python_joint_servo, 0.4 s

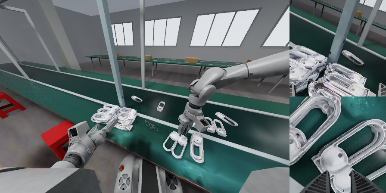R joints 58 -59 -147 -125 -29 43 47, 208 -228 103, 0 1 -100, -30 95 1, 32. L joints 141 -17 -10 -168 -17 31 -12, 215 256 207, 94 -2 -35, 10 -95 30, 119. Base. Camera -117 26 611, 84 0 -55, 0 -100 0
right.servo_j([1.007, -1.024, -2.558, -2.175, -0.509, 0.755, 0.823])
right.gripper.move(0.032)
left.servo_j([2.463, -0.299, -0.171, -2.931, -0.291, 0.538, -0.215])
left.gripper.move(0.119)
base.move(0.000, 0.000, 0.000)

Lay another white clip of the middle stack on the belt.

right.servo_j([0.965, -0.987, -2.490, -2.200, -0.715, 0.903, 0.680])
right.gripper.move(0.033)
left.gripper.move(0.118)
